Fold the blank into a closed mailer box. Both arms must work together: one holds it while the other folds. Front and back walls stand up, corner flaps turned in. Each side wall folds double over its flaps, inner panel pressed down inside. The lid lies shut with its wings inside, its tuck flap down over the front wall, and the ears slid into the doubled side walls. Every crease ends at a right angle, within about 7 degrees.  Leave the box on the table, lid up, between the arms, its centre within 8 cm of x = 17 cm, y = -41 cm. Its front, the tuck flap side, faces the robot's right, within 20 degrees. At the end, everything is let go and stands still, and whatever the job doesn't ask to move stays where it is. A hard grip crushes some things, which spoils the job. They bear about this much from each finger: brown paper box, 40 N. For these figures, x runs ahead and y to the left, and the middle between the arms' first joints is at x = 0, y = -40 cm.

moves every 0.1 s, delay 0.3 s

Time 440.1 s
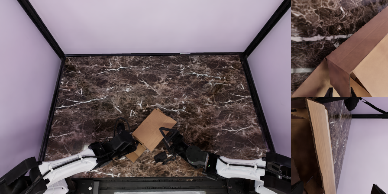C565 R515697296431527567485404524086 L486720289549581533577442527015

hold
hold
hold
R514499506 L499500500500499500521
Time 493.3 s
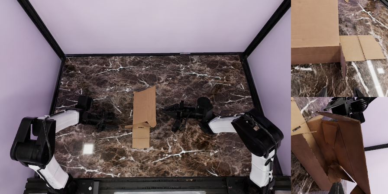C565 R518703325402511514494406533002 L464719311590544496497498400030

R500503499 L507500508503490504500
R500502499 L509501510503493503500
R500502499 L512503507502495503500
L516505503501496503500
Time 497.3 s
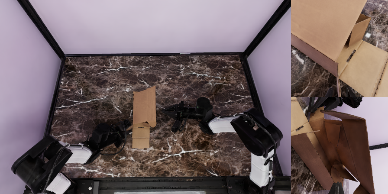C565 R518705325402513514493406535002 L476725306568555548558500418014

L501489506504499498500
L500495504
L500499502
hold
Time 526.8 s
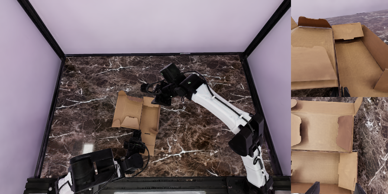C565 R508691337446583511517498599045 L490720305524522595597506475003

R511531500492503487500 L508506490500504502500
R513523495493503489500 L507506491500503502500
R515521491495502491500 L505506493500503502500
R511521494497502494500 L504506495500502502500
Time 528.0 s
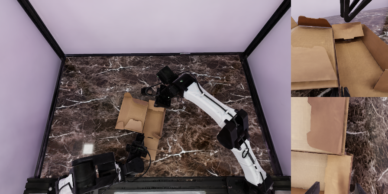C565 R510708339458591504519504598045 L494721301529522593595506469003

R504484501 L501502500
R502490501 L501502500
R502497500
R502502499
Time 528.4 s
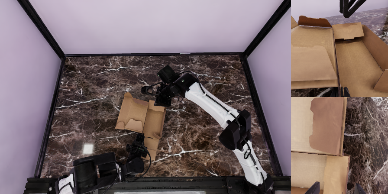C565 R510704339457590507519501598045 L494721301529521593595507469003

R501503499
R501503498
R501502498
R500502499
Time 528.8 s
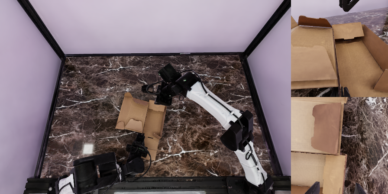C565 R510702340457590509520500598045 L494721301529521593595507469003

hold
hold
hold
R499502500
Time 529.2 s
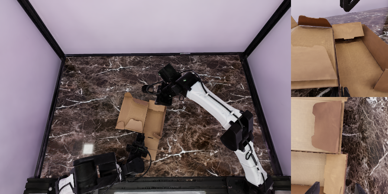C565 R511702339457590508520501598045 L494721301529522593595507469003

R499503500
R500503500
R500503500
R499512501
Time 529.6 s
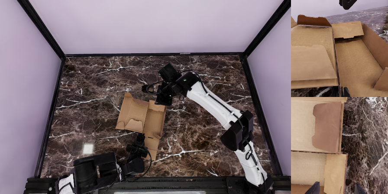C565 R511702339457590508520501598045 L494721301529522593595508469003

R498520501500501500500
R497528501500502500500
R497535501499503500500
R497528503501503501500
R496522505502502502500
R496521504503501501500
R497519504
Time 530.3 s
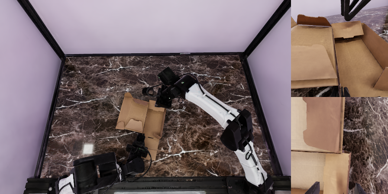C565 R511710339459591507522503597045 L494722301529522593595508469003

R497519503
R498519501
R497517498501500501494
R497516496501500501494
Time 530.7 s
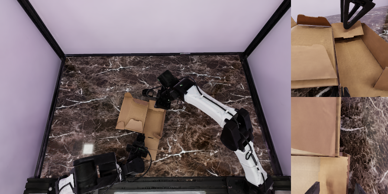C565 R511715339458590508523502597045 L494722301529522593595508469003

R497514496501500500489
R496511496501500500493
R496506499502500501488
R497506501501500501492
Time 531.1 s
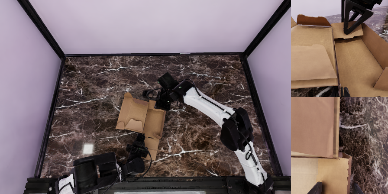C565 R511719339458591508524502597038 L494722301529522593595508469003

R498507501501499500487
R499506503501499500491
R499506503501499500492
R499506504
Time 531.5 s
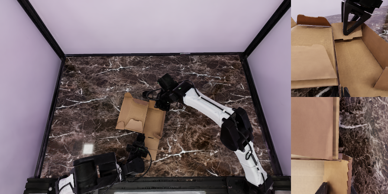C565 R511719339458590509524502597024 L494722301529522593595508469003

R499506504501499500489
R499506504501499500490
R499508502500499500495
R498507502
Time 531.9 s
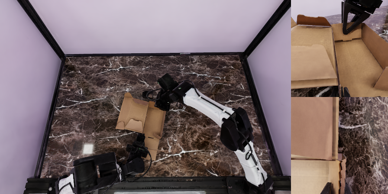C565 R510719340457590510524501597013 L494722301529522593595508469003

R498507502
R498507501
R498507501
R498507501
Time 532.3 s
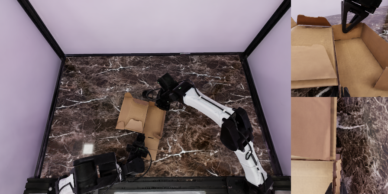C565 R511719340458590510524500597009 L494722301529522593595508469003

R498507501
R498507501
R498507501
R498507500
R499507500
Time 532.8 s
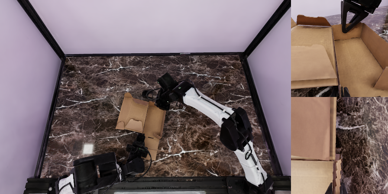C565 R510719340458590510524500597009 L494722301529522593595508469003

R499507499
R499507499
R500506499
R501506500
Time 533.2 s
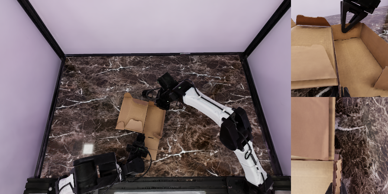C565 R510719341457590510523501597008 L494722301529522593595508469003

R501506500
R501506500
R501506500
R501506500
R501506500
R501506500
R501506500 L500500500500500500527
R501506500 L500500500500500500527
R502506499 L499500500500500500518
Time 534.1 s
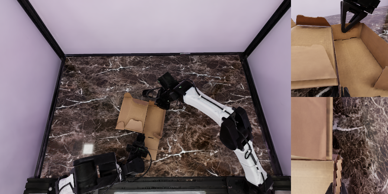C565 R510719341456589509523501597008 L494722301529522593595508469003

R503506498
R504506498499501497500
R504506498499501497500
R504506497499501497500
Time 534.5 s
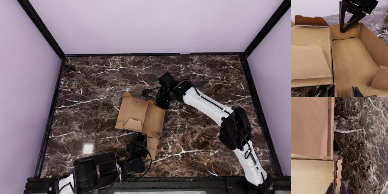C565 R509719341455589510523501597008 L494722301529522593595508468029

R504505497499501497500
R504505497
R504505497
R503505497 L499499495
R503505497 L497499489
R503505497 L496498485
R504505497 L495497482
R503505497 L496494483
R504505497 L497492483501497498500
R503505497 L505491487501496498500
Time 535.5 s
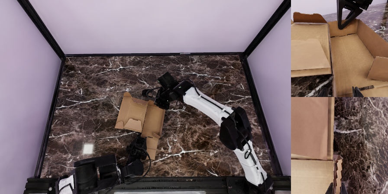C565 R509719341455589510523501597008 L493723297532524592593510465029

R503505497 L512491490501496498500
R503505497 L519492497500496498500
R503505497 L525491501501496498500
R504505497 L520493504501496498500
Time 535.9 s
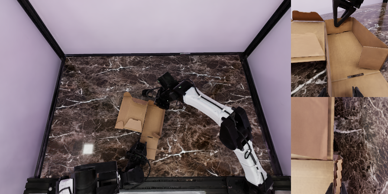C565 R509719341455589510523501597008 L494723291532523592593510465029

R503505497 L513495505501496500500
R503505497 L507499506500497501500
R503505497 L505501507500497502500
R504505497 L505501510500497501500
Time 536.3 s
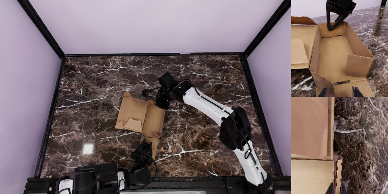C565 R509719341455589510523501597008 L501721292532522592594507466029

R504505497 L505501512
R503505497 L504502514
R503505497 L504503515
R503505497 L504502511
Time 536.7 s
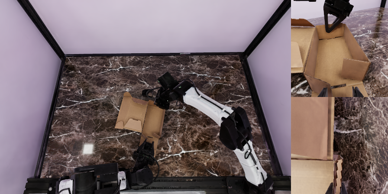C565 R509719341455589510523501597008 L503720293532522592594506466029

R503505497 L505502508
R503505497 L504500499
R504505497 L503499493
R504505497 L501498489
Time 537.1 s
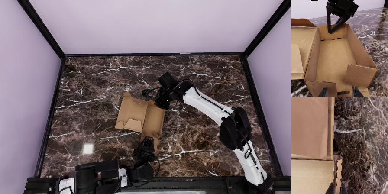C565 R509719341455589510523501597008 L502721295530522593595506468029

R503505497 L499498485
R503505497 L498497488
R503505497 L496496494
R503505497 L495495500501497501500
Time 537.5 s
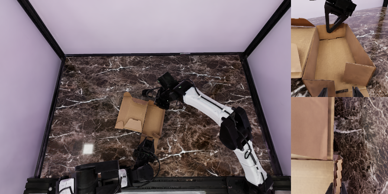C565 R509719341455589510523501597008 L503721293532522592594507466029

R503505497 L495494501501496500500
R503505497 L495494501501497500500
R503505497 L496494501
R503505497 L498494500
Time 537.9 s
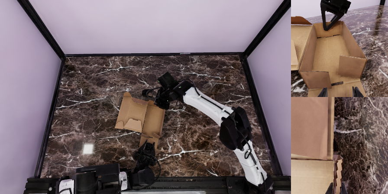C565 R509719341455589510523501597008 L503722291531523592594508466029

R503505497 L500497500
R503505497
R503505497
R503505497
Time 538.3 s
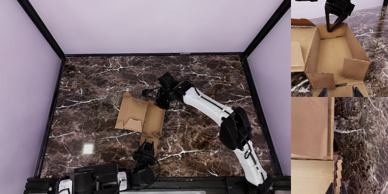C565 R509719341455589510523501597008 L502720292529522593595508468029

R503505497
R503505497
R503505497 L501494498
R503505497 L501486497
R503505497 L501479496
R503505497 L500473496
R503505497 L499477498496506505517
R504505497 L498484500492512513517
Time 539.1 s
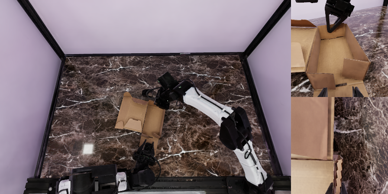C565 R509719341455589510523501597008 L503717291530522593594508468029

R503505497 L498489501488519518511
R503505497 L499493502486523522500
R503505497 L499499502485525525500
R503505497 L499505498485528528500
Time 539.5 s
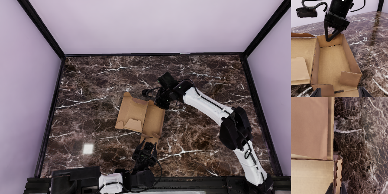C565 R509719341455589510523501597008 L503707290536526590592508461045

R503505497 L503509497485529528500
R503505497 L507507498485529525500
R503505497 L510504498485528522500
R504505497 L510504498485528521500
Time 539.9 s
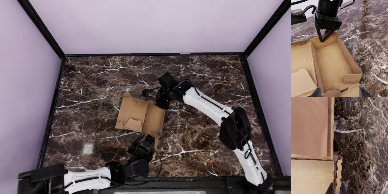C565 R509719341455589510523501597008 L501704292545545577580518443045

R503505497 L509502497485528520500
R503505497 L508500497485528519500
R503505497 L507499497485528519500
R503505497 L506501496485528519500
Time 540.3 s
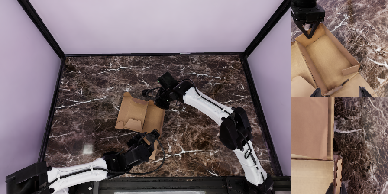C565 R509719341455589510523501597008 L502704293549564560563522425045

R503505497 L505505496485528520500
R504505497 L503510495484528521500
R503505497 L502515495484528521500
R503505497 L502517496483527519500
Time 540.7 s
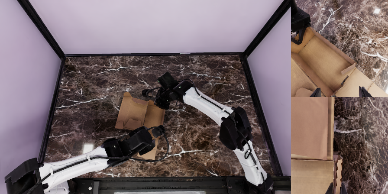C565 R509719341455589510523501597008 L504700295549576542543521412045

R504505497 L502519497483526518500
R503505497 L502519497483526518500
R503505497 L502518497483526517500
R503505497 L502516497483526517500
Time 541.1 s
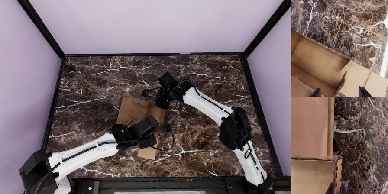C565 R509719341455589510523501597008 L506702297540589523521515403045

R504505497 L499522495486520512500
R504505497 L495528492489513508500
R503505497 L491525490491508504500
R504505497 L494518492493506502500
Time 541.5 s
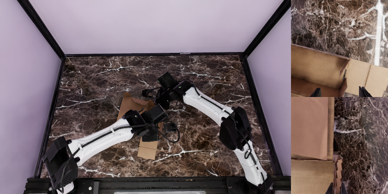C565 R509719341455589510523501597008 L508705299529596506500507400045

R503505497 L497513495494504501500
R503505497 L499511496494504500500
R503505497 L499511496494503500500
R503505497 L499511496494503500500
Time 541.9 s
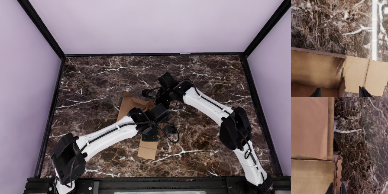C565 R509719341455589510523501597008 L507708297525597503495504400045

R504505497 L498511497495502500500
R503505497 L499509497496502501500
R503505497 L499505498
R503505497 L500501498
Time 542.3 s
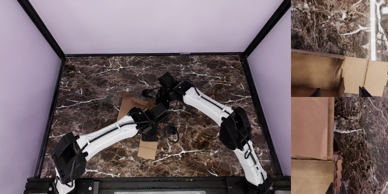C565 R509719341455589510523501597008 L506710297526597499493501400045

R503505497
R503505497 L501497501
R503505497 L501497501
R503505497 L501497501
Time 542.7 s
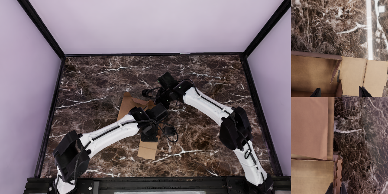C565 R509719341455589510523501597008 L506712296525597496492498400045

R503505497 L501497502
R504505497 L501497502
R503505497 L501497502
R503505497 L501497502
R503505497 L501497502
R503505497 L501502502
R503505497 L500507503
R504505497 L499512503501501499500
R503505497 L498517504
R503505497 L498524503
R503505497 L498529502
R503505497 L500531501
R503505497 L501534500
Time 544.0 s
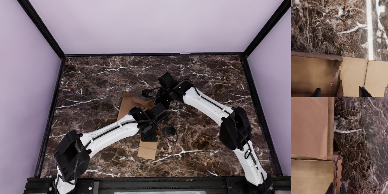C565 R509719341455589510523501597008 L505714297525597496492499400045

R504505497 L501528500
R504505497 L501521500
R503505497 L501513499500501499460
R503505497 L500510498500501499460
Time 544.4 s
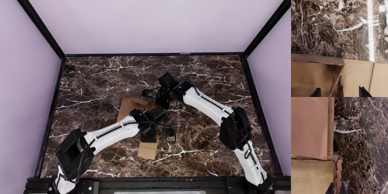C565 R509719341455589510523501597008 L505720297525597496492498400045

R503505497 L498510497500501500475
R503505497 L498510497
R504505497 L498510496
R504505497 L497510496
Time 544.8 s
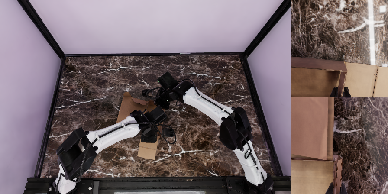C565 R509719342455589510523501597008 L506721297526597497491499400003

R503505497 L497510496
R503505497 L497510497
R504505497 L499508498
R504505497 L500506500
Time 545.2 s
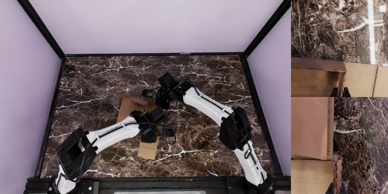C565 R509719342455589510523501597008 L505722297525597496491498400003

R504505497 L499507500
R504505497 L497508500
R503505497 L496509501
R504505497 L494508501
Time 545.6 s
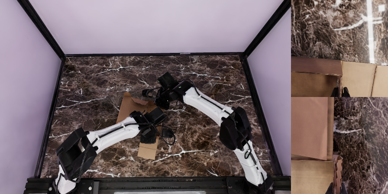C565 R509719342455589510523501597008 L505722296525597495491498400002

R504505497 L494506501
R504505497 L495504500
R504505497 L497501500500500501522
R504504497 L497500501500500501522
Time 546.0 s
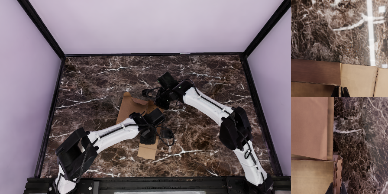C565 R509719342455589510524501597008 L505725296527596496491498400002

R504505497 L497499501500500501515
R504505497 L498499501
R503505497 L498499501
R503505497 L498499501
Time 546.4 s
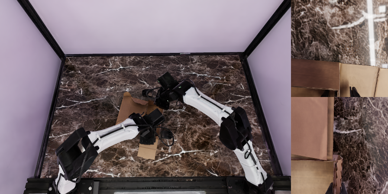C565 R509719342455589510524501597008 L505725296526596496491498400023

R504504497 L498491501
R504505497 L498483501
R503504497 L498475501
R503505497 L501467502
R504504497 L502461503
R504504497 L503458503
R504505497 L502459500502500498500
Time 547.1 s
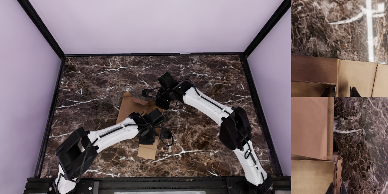C565 R509719342455589510524501597008 L503724295524597494491496400023

R504504497 L501463498502500498500
R504504497 L501470497502500498500
R504505497 L501477498
R504504497 L502480500502500497500
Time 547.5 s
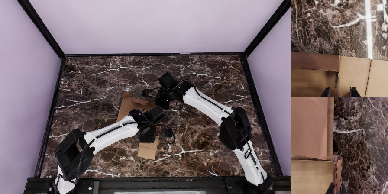C565 R509719342455589510524501597008 L504717296524597495491497400023

R503504497 L503480501503500497500
R504504497 L504480501503500497500
R504504497 L505480501503500497500
R504504497 L504482502503500497500
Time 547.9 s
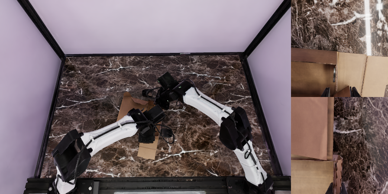C565 R509719342455589510524501597008 L503716295523597494491496401023

R504505497 L505486501502500497500
R504504497 L503494500
R503504497 L501501499
R504505497 L500504498
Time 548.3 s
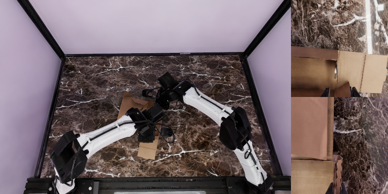C565 R509719342455589510524501597008 L503711296525597496491499400023

R503504497 L500504498
R504505497 L500504498
R504505497 L500504498
R504505497 L500504498
R504504497 L501504498
R504504497 L500504499
R503505497 L500504499
R504504497 L500503499
R504504497 L500504500
R504504497 L503503504503503500540
R504505497 L507502509506506500540
R504505497 L510502513510509499540
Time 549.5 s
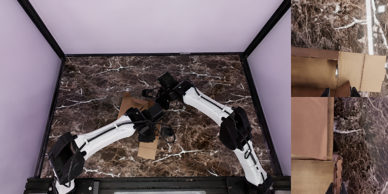C565 R509719342455589510524501597008 L503711296526597497491499400023

R503505497 L513501517512511498530
R504504497 L515504521515509497460
R504504497 L516507523516506497460
R504505497 L514514519513504498460
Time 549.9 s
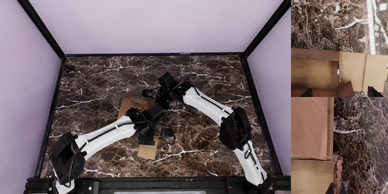C565 R509719342455589510524501597008 L504711297526597500486503401081

R504504497 L509522513508503499469
R504504497 L504529508504502501468
R504505497 L501531506503502501484
R504504497 L504523505503501501500
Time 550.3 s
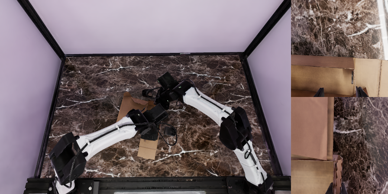C565 R509719342455589510524501597008 L508712301530595510482515403021

R504504497 L507515504
R504505497 L510508503
R504505497 L511506502
R503504497 L510503504
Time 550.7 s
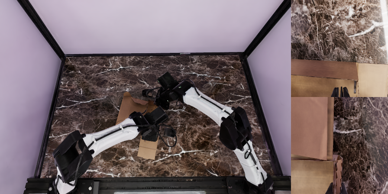C565 R509719342455589510524501597008 L509718302528595510481516403001

R503504497 L509501506
R504504497 L501495509
R504504497 L495490510
R503504497 L491479505
